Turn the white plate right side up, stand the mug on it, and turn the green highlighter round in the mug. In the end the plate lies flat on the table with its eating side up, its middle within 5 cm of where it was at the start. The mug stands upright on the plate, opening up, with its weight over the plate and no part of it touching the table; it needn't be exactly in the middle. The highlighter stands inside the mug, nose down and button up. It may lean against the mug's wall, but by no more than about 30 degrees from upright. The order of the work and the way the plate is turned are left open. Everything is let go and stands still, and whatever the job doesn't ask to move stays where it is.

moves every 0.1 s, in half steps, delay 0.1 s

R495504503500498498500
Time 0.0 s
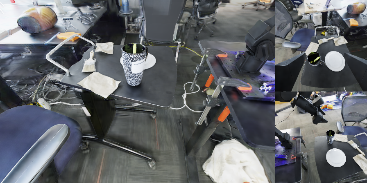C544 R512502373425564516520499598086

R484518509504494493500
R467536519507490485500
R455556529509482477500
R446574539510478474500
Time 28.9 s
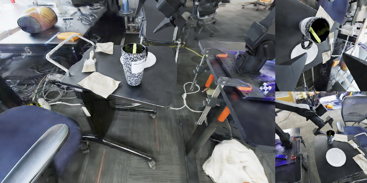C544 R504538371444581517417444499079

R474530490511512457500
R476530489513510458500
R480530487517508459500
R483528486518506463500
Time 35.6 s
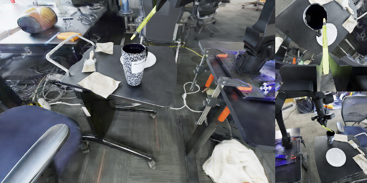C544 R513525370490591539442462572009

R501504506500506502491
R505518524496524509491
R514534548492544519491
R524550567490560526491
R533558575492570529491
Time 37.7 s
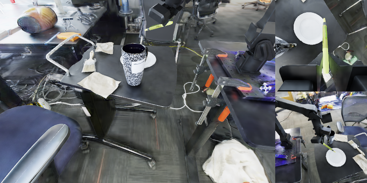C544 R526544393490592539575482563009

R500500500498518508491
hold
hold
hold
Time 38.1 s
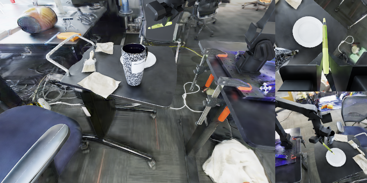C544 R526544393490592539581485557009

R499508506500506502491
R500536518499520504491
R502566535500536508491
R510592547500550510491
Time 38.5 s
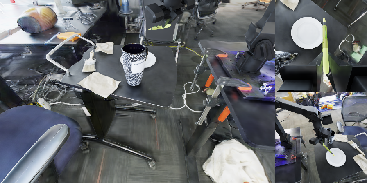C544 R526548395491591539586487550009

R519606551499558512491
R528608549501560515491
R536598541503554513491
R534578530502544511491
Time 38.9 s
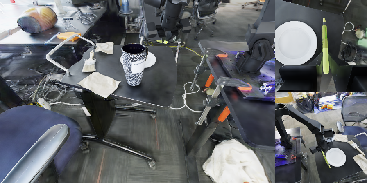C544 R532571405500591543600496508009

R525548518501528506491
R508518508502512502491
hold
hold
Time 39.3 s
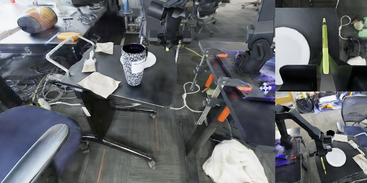C544 R535577407503590543600498496009

hold
hold
R500512500
R500524498
R500532498
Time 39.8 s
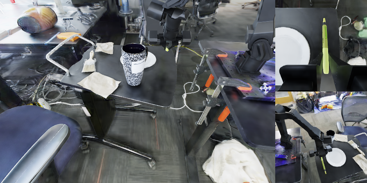C544 R535579408503590543600499496009

R500530500
R502530500
R502528500
R502524500
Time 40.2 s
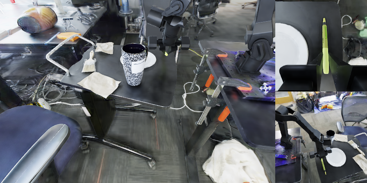C544 R535585408503590544600499496009

R502522500
R502520498
R500520498
R502518498
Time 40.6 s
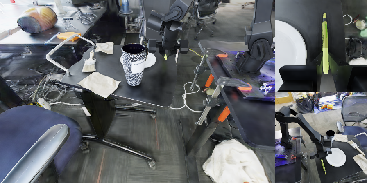C544 R535589408503590544600499496009

R502516498
R502514498
R502510500
R502506498
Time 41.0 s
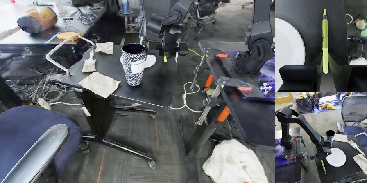C544 R535591408503590544600499496009

hold
R502502498498500500515
R502502498498500500515
R500502498500500500514
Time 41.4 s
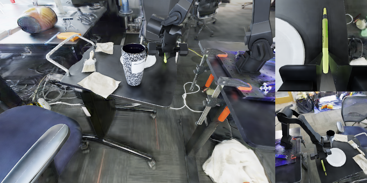C544 R535592408503590543600499495017

hold
hold
hold
hold
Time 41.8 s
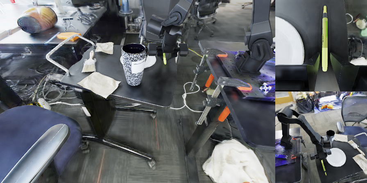C544 R535592407503590543600499496023

hold
R500488500500500500508
R500474502500500500508
R500468500500500500505
R500474500
R500486500
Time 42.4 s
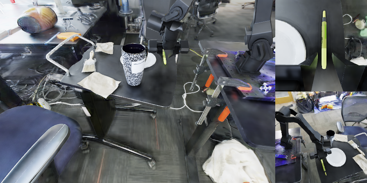C544 R536587407503590543600498496032

R498496500
R498498502
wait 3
R498494500498496500500
R493476494496488499500
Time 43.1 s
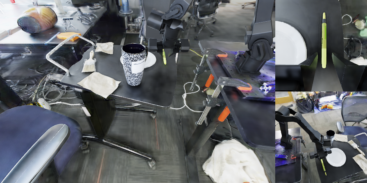C544 R536586407503590543600498496032

R486452489492480498500
R482430482488470497500
R483414474486462497500
R491402467486458497500
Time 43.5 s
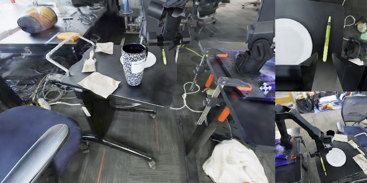C544 R533576405498593537599497511032

R498396461486456497500
R506396456486456499500
R514402456488458499500
R519416459490464500500
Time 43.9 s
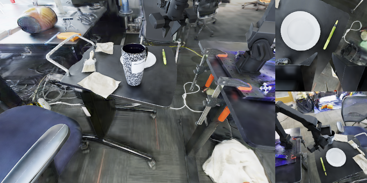C544 R533556397490596526591498540032

R519436467494472501500
R513462478498482502500
R504484491500492502500
R500496498
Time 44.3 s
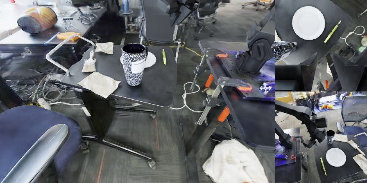C544 R536544392485597520583501556032

hold
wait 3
R480500489498490498500
R427500459497460495500
R369504414497426493500
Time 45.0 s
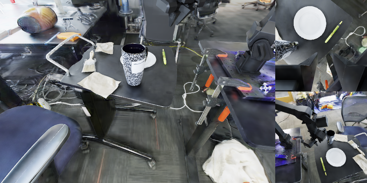C544 R532544390485597519580500560032

R339516366497402493500
R346528333497396493500
R378532336499410494500
R427526384499440496500
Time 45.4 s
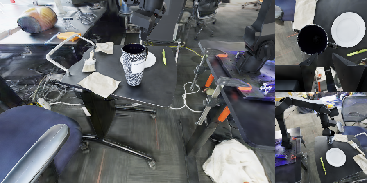C544 R503549363482598506527499596032

R472512451500474500500
R495504493
hold
hold
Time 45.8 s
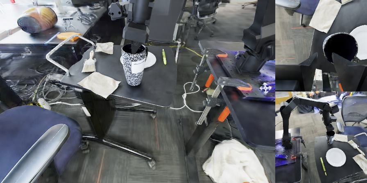C544 R497551353482598502508500600032

hold
R496508499
R494516499
R494522501
R494524499
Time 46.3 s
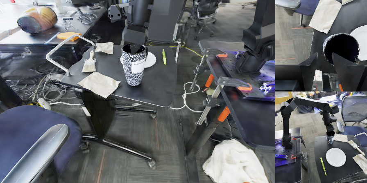C544 R496554353482598502508500600032

R494522499
R494522499
R492520498
R494522501
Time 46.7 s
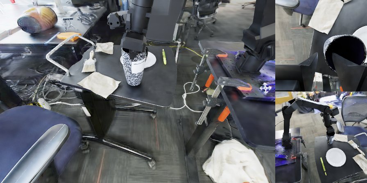C544 R495558352482598502508500600032

R496522501
R496520499
R498512500
hold
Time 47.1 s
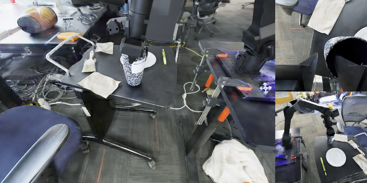C544 R494562352482598502508500600032

R500502500500502498468
R500500500500500500468
R500500500500500500483
hold
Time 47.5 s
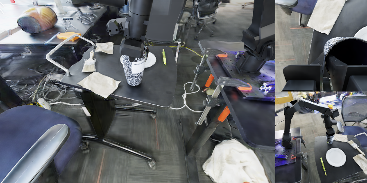C544 R494562352482598502509499600003

hold
hold
R500494500
R498486500
R498478500
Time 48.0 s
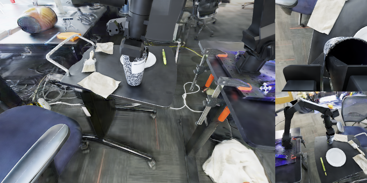C544 R494561352483599502509500600003

R498470500
R500466500
R500464500
R498470502
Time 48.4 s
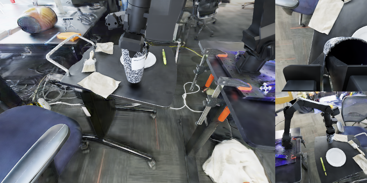C544 R494556352483599502509500600003

R498482502
R498492502
R500496500
R500496500
